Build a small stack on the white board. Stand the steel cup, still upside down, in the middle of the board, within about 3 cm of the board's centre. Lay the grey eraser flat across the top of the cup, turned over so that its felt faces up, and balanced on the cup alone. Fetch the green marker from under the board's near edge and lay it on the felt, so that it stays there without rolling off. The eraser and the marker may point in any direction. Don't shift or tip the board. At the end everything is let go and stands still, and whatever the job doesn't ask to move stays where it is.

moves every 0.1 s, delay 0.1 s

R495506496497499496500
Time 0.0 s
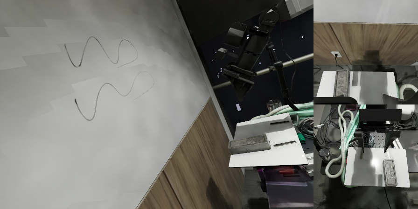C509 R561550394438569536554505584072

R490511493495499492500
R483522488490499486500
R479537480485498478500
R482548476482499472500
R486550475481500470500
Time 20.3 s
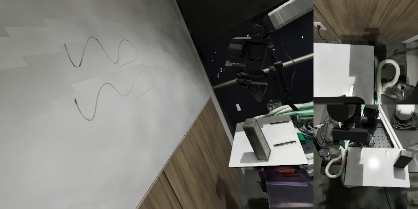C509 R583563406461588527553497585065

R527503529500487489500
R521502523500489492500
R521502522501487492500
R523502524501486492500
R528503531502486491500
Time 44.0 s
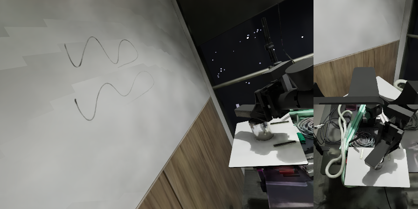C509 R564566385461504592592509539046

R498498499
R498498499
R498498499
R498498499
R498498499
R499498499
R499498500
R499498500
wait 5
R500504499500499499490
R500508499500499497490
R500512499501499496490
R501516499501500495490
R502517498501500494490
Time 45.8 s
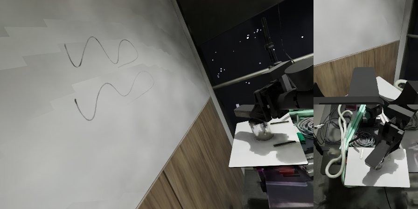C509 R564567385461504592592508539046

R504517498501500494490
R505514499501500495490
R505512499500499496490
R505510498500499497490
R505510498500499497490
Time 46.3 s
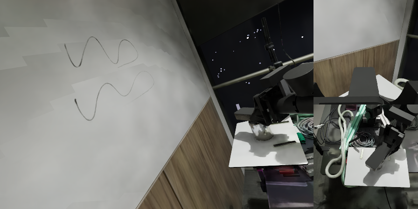C509 R563569385461505592592505538046

R505509499500499497490
R505509499500499497490
R505509499500499497490
R503506498
R501503498500499499521
R500501499500500499521
R501501500500500499519
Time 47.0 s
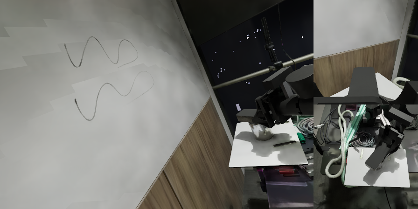C509 R564571384461506592592503539058

hold
hold
hold
hold
hold
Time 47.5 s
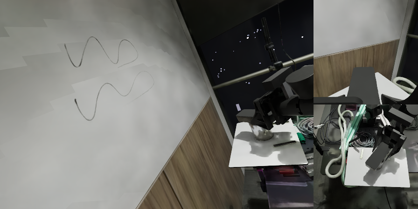C509 R564571384461506592592503539067

R500489501500500505508
R499478501499501510508
R499463501498500516506
R498453501497500519500
R498459498498496508500
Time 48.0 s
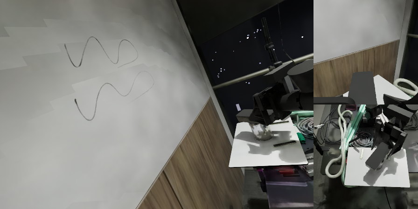C509 R565566384460504592591510539075

R497469494498492496500
R499483492500489484500
R500493489500486477500
R500500487501485473500
R500500487501484472500
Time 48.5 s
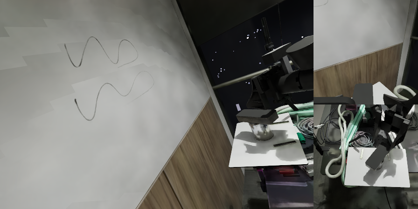C509 R566556383455507589589507545075

R501499487500484472500
R502498487500483472500
R503497487500483472500
R504498486501483471500
R505498486501483471500
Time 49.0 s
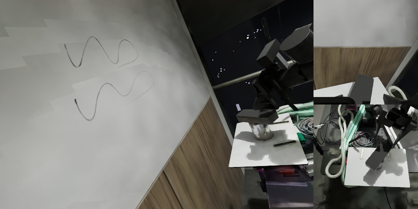C509 R567555379446522581580483558075

R504498486501483471500
R505500487501482471500
R505502487501482470500
R506505487502481471460
R507506487502480472460
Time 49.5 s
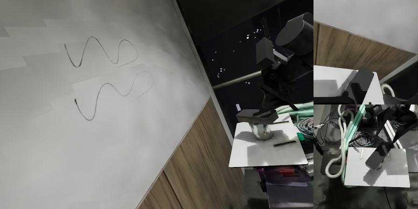C509 R570553375442540571558459571068

R509509488503478474467
R510511489503476475489
R511512489503475478508
R513512489503474480500
R515516490503473481500
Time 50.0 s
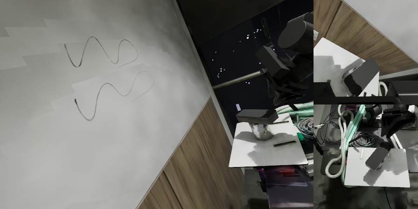C509 R573556373442554560529445578030

R515520490504473479500
R514521490504473479500
R514520490504473479500
R514519491503473480500
R515519491503473480500
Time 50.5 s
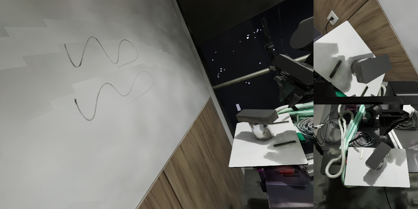C509 R579562370440565546495439579027

R516519491503473480500
R517520492504473480500
R517521493504473480500
R517521493504474481500
R517521493503474481500
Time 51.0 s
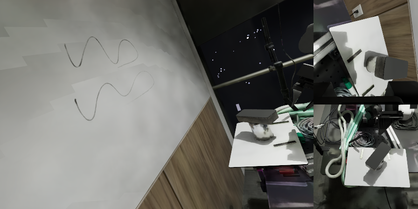C509 R585569367444578530455442568027

R517521492503474481500
R511526495502478484500
R506529497502482487500
R501529499501486490500
R496523499500488494500
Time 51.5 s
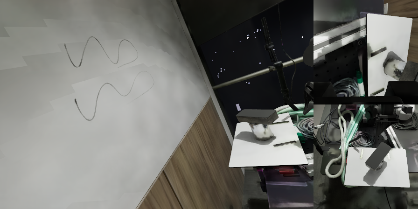C509 R591577367455586523432450553027

R490516499499491499500
R486511499499493503500
R484508498498494504500
R484506498498496505500
R484505499498496505500
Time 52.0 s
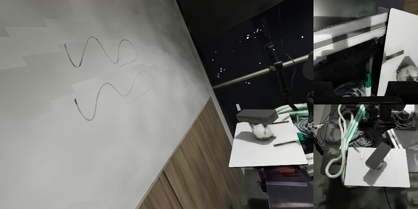C509 R593586367461590520423457547027

R484506499499497505500
R485506500499497504500
R486503499499497504500
R487501499499498504500
R488500499498498504500
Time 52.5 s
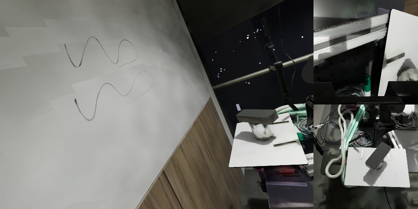C509 R591588367459589520424455546027

R490500499498498503500
R491500499499498503500
R491500498499498502500
R492500498499498502500
R494500499
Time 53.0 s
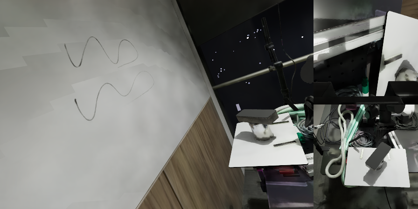C509 R590588367458589519424454546027

R496499500
R499500500
hold
hold
hold
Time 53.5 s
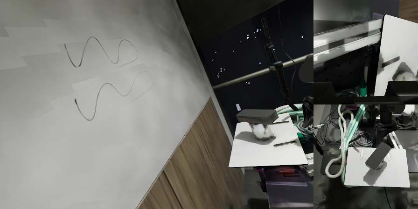C509 R588588367456588517424453545027

R497506499500497499500
R492512499500493499500
R488516499501491499500
R485516499501490500500
R485509498501492502500
R485506500500494503500
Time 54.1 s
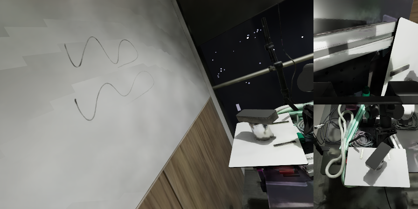C509 R587593367459590515420456540027

R485505501500496504500
R488506502500497503500
R489506501500498502500
R490504501
R490504502
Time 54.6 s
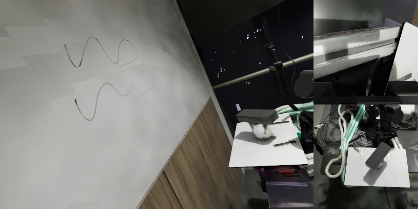C509 R583597367457589513418456536027

R492503502
R495502502
R496499501
R499499501
R502500500500500500500
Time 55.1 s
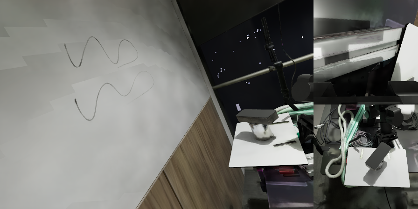C509 R582599367457590512418456535027

R502500500
hold
hold
hold
hold
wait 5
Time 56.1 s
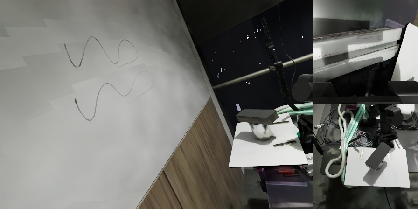C509 R582599367457589512418455535027

R502501500
R502501500
R502501500
R502501500
hold
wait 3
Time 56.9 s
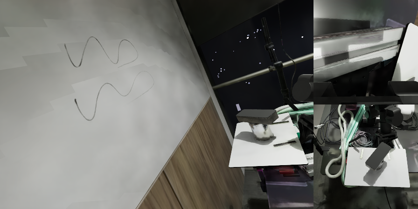C509 R582599367457590512418456535027

R501500503500502500500
R503501505500503500500
R504501508500505500500
R505500510500506500500
R506501510500506500500
R506501509500506500500
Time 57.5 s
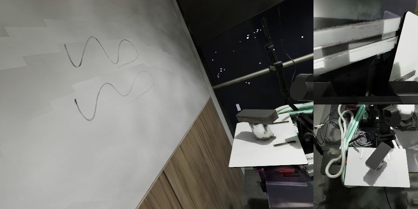C509 R583599370458589514419456539027

R504503505500503498500
R503505502500501496500
R503507500499500494496
R502508500499500493500
R501505500500500495500
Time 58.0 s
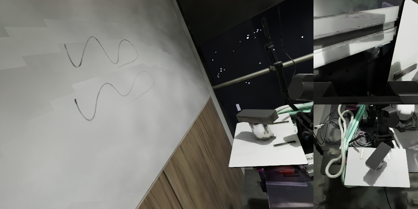C509 R584599372460590516421457543023

hold
hold
hold
R500501501500501498487
R500501501500501499487
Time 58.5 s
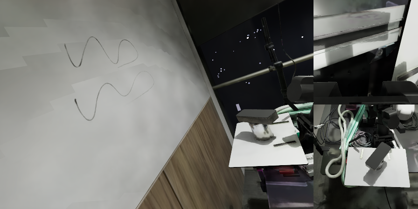C509 R585600372462591516420459543019

R499500500500500499490
R499499500500500500492
R499499500500500500492
R500499500500500500492
R497498497500499502490
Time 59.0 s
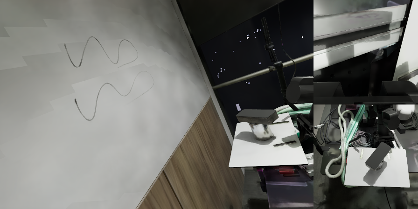C509 R584601372463591515419460543016

R494496493499497504490
R492495489499495505490
R491495486499493506490
R495494482498490506490
R499495479498488506490
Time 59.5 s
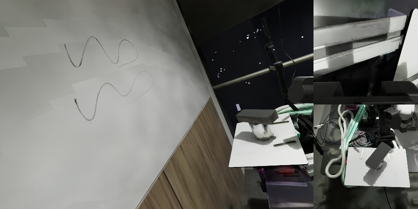C509 R583600370460591514418458539016

R504496476496486504490
R508499475494485502490
R509497476490487501490
R507494476486488501490
R506491475483489501490
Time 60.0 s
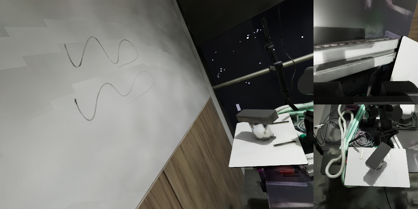C509 R583597362453588502416455531016

R502485475482490503490
R498478474481490506490
R497477472481490507490
R497477472481495507490
R496477471482499507490
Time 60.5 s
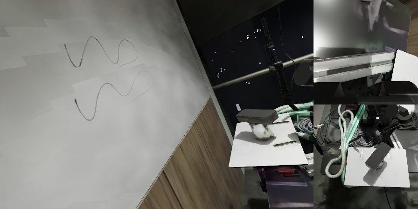C509 R585593355453586480414461533016

R493475471483505508490
R492473473483510507490
R491465476486515506490
R489457483490520505490
R487450496498525503490
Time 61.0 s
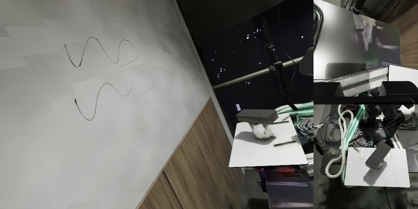C509 R584587346449580468417464543016

R487449509505529500490
R485459522507533495490
R484471529508534492490
R484479533507534491490
R484480532507532492490
